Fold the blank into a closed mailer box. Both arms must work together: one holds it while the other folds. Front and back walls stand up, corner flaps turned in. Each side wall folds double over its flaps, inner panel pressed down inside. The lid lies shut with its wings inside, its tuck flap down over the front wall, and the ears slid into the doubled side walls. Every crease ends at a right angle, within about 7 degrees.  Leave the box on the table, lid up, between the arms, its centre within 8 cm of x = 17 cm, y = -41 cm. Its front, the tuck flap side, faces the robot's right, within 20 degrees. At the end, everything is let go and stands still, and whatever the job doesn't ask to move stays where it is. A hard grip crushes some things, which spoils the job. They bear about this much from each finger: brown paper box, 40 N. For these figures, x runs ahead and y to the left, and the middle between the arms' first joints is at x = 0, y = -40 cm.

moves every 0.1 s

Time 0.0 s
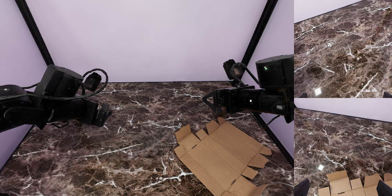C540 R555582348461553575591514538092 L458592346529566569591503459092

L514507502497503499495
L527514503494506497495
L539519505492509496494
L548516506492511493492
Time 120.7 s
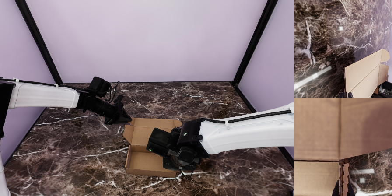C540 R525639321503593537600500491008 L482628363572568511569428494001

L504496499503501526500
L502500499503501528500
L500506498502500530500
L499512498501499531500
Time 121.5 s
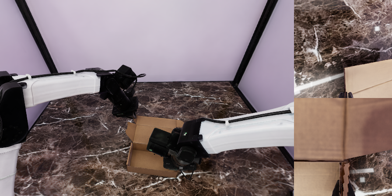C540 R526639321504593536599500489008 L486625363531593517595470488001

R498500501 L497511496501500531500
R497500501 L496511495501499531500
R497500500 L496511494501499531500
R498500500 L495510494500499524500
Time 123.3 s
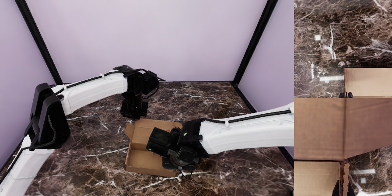C540 R525638321502593537600501491008 L486627363495598520599508489001

R502500500 L500500499500501499514
R502500500 L500500499500501499507
R502500500
R502500500 L497495506
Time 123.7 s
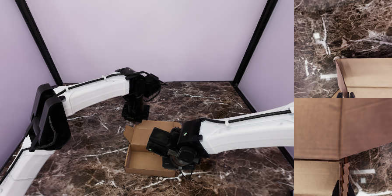C540 R525638321502593537600501491008 L487629360496599517599507485005

R502500500 L495493510503498499500
L495493509503498499500
R502500500 L496493507503498500500
R502500500 L496493507503498500505
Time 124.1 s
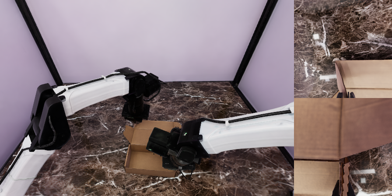C540 R525638321502593537600501491008 L487629360496598517599506486005

R502500500 L496494505502498500505
L497494504
L498496503
L499497502
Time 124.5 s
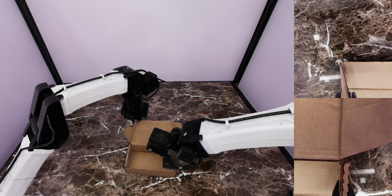C540 R525639321503593537600501491008 L486628361496598519599506487009

hold
L500499500500500500507
L500499500500500500507
L501499500500500500505
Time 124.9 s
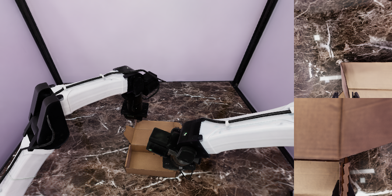C540 R525639321503593537600501491008 L486628362496598519599507487015

hold
hold
hold
L499502499
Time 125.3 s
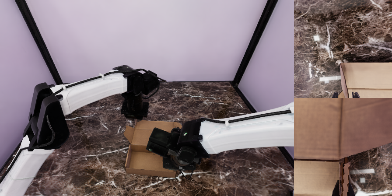C540 R525639321503593537600501491008 L486627362496598519599506487016

L499502499
L500502499
L499502499
L500502499
L500502499
L500502499
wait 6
L499503501500499498508
L498505503499499496508
L498510501499499494506
L500511501500499491500
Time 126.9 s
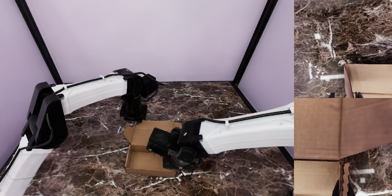C540 R525639321503593537600501491008 L484631361495598517599507488024

L502505502501500491495
L506499503502500491495
L509494506502501492492
L506495504501501494492
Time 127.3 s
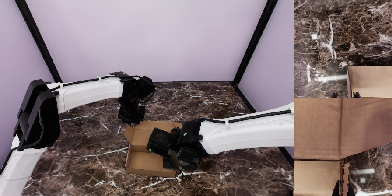C540 R525639321503593537600501491008 L484633361499598518599503489016

L504496503500501495492
L503496501500501496494
L503496500500501496495
L504496500500501496495
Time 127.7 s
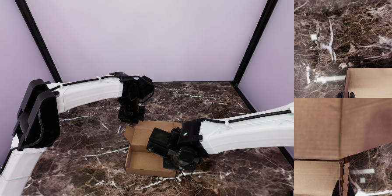C540 R525639321503593537600501491008 L484633362500598519599502489004

L504495500500501496495
L502496501
L501498500
hold
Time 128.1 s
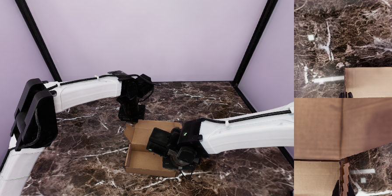C540 R525639321503593537600501490008 L485632362503598519599499489000

hold
L500501500499501501506
hold
L500501499499501501514
L500500499499501501507
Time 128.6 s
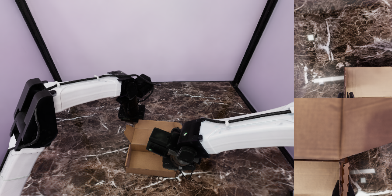C540 R525639321503593537600501490008 L485632362503598519599499488007

hold
hold
hold
L501501502
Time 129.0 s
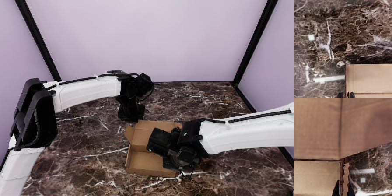C540 R525639321503593537600501490008 L484631362503598519599500488005

L501503501
L500504500500499500505
L500505500500500500505
L500505500
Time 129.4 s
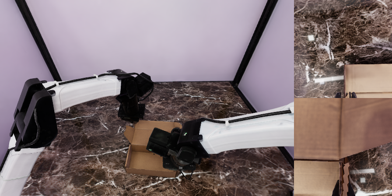C540 R525639321503593537600501490008 L485630362503598519599499488009

L500505500
L500505500
L500505500
L499505499499500501507
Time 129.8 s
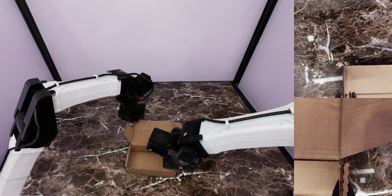C540 R525639321503593537600500490008 L485631362503598519599499488010

L499504499499500501507
L499503499499499501505
L499503499
L499503499
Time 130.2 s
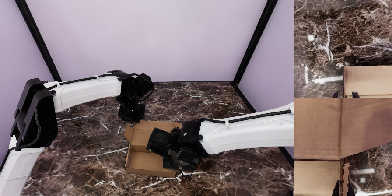C540 R525639321503593537600500490008 L485631362503598519599499488016

hold
L499490499500500500507
L500479499500500500507
L496467494500500497514
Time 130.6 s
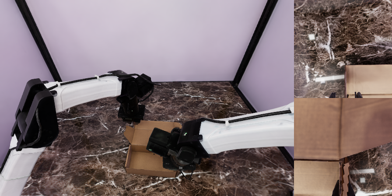C540 R525639321503593537600500490008 L484631362502598518599500488024

L494456490500500493510
L490463481500500491519
L489464477500500490513
L492468479502500490508
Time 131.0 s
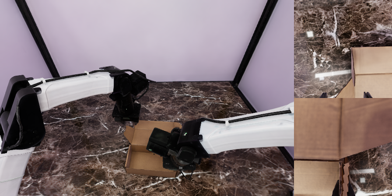C540 R525639321503593537600500490008 L480625356505599514599497488044

L500473486503499489500
L502481490503499490500
L503484491503499491500
L503483493503500492500
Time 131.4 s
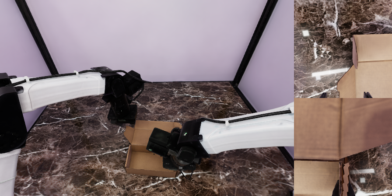C540 R525639321503593537600500490008 L479624352509599513599492489044

L504480494504500492500
L504479493504500491500
L503480493504500492500
L504481495504500493500
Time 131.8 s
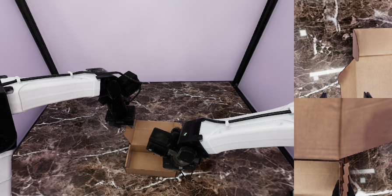C540 R525639321503593537600501490008 L478623350513598514599489489044

L506481499504500494500
L506483500504500495500
L505484500503500495500
L505484500503500495500
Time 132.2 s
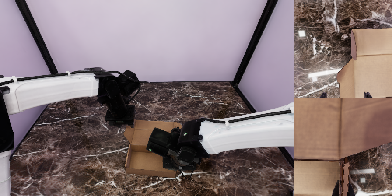C540 R525639321503593537600501490008 L478622350514598515599487489044

L504486500503500496500
L503489500502500497500
L501496499
hold
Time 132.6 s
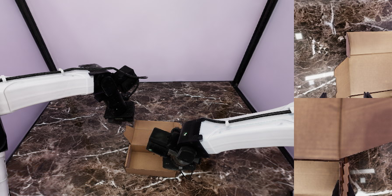C540 R525639321503593537600501490008 L479618350518597517598484489044

L500503499
L500503499
hold
L500502500
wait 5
L499506499500500500496
L498511498
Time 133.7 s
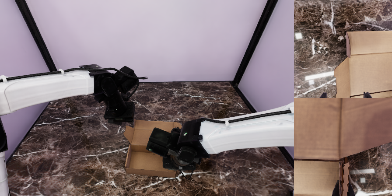C540 R525639321503593537600501490008 L479619350518597517598484489042

L497515497500500500492
L498513498501500500494
L501511501502500499494
L504511502502500498500
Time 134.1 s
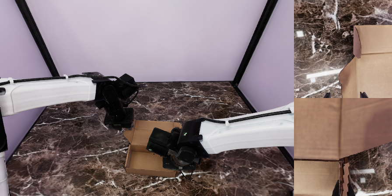C540 R525639321503593537600501490008 L477625348516598515598486489034

L506513503502500498500
L506516503
L508512502502500499495
L509510501501500499495
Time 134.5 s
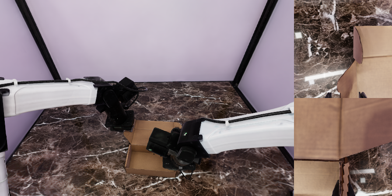C540 R525639321503593537600501490008 L479628349518597517598484489030

L509506501501500501495
L508506501
L507505502500499505500
L508501503501499506500
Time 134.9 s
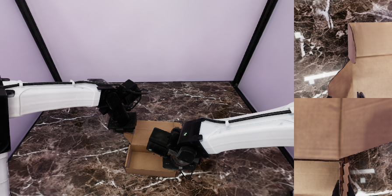C540 R525639321503593537600501490008 L481630348517597516598485488027

L508498504502499507495
L505499504502499509495
L502501503502499510495
L501502504502498511500
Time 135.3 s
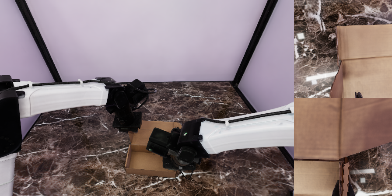C540 R525639321503593537600501490008 L485629348513598517599489487022

L499503502502498511500
L499502503502498511500
L498502503502498511495
L497502503502498511495
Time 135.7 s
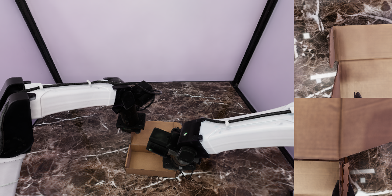C540 R525639321503593537600501490008 L486630348507598518599495487018

L496503503502498511495
L495503502502499512500
L495502503502499510500
L494501503502499508500
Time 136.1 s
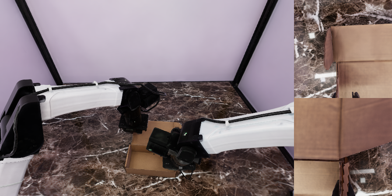C540 R525639321503593537600501490008 L487631348501598518599502487015

L493500502501499506500
L494499503502499505500
L495499504502499504500
L496500504502499503500
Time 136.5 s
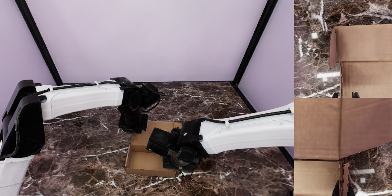C540 R525639321503593537600501490008 L486630348498598519599505488015

L497501502
L498501501
hold
hold
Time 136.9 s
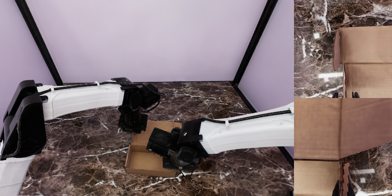C540 R525639321503593537600501490008 L485630348496598520599507488015

hold
hold
L501500500500499503495
L500500500500499506495
L500501499500499505494
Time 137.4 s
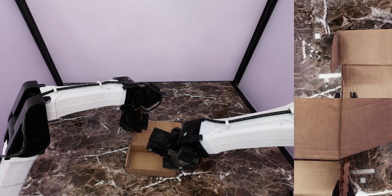C540 R525639321503593537600501490008 L486630349494598520599508489010

L497502497500500505495
L494501496499500503495
L495500498
L498500499
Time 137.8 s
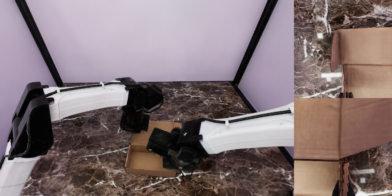C540 R525639321503593537600501491008 L486630349491598520599511489001

L498500499
L498500499
L498500499500500501506
L498500499500500500506
L499500500500500500506
hold
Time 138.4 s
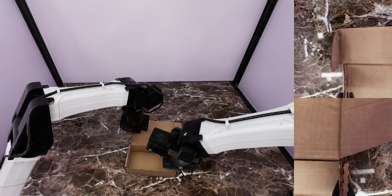C540 R525639321503593537600501491008 L485630349491598520599512489004

hold
hold
L499500499500500500506
L499500499500500500506
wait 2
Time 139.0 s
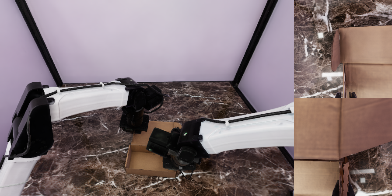C540 R525639321503593537600501491008 L485631348490598520599512489009

hold
hold
L499498506500500498515
L498498510500500496515
